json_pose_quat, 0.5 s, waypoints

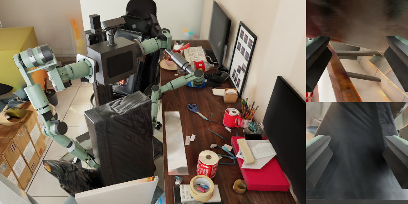R 398 -459 -8, 16 48 -86, -98 16 -9, 55. L 447 -108 7, 60 -68 -42, -52 7 -85, 56. Camera 1262 -826 986, -61 55 -56, 67 74 0
{"right": {"position": [0.398, -0.459, -0.008], "rotation": [0.226, -0.634, 0.728, 0.132], "gripper": 0.055}, "left": {"position": [0.447, -0.108, 0.007], "rotation": [0.099, -0.429, 0.724, -0.531], "gripper": 0.056}}

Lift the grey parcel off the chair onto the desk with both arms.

{"right": {"position": [0.397, -0.456, -0.007], "rotation": [0.224, -0.636, 0.727, 0.127]}, "left": {"position": [0.445, -0.109, -0.002], "rotation": [0.096, -0.431, 0.726, -0.528], "gripper": 0.055}}
